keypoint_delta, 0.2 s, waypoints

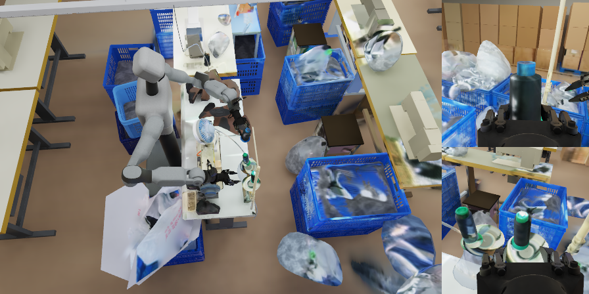R 84 1807 708, 79 58 22, 35 -13 -93, 60. L 139 1731 962, 39 26 -88, -90 -8 -42, 51. Camera 2148, -1 89 45, 100 1 0

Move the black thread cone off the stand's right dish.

R529498508497502505503498498 L500501500537501517463496483
